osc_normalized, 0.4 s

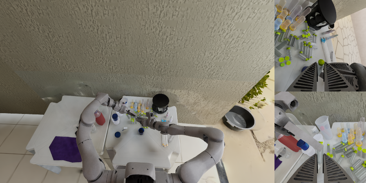R 531 43 200, 51 66 -56, 50 -75 -43, 15. L 559 64 212, -4 -76 -65, -28 -62 73, 18. Camera -72 -3 1317, 64 4 -76, 4 -100 -2

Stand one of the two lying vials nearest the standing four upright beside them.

[0.005, 0.000, 0.007, -0.003, -0.012, 0.002, 0.45, -0.008, -0.007, 0.005, -0.006, 0.004, 0.000, 0.77]
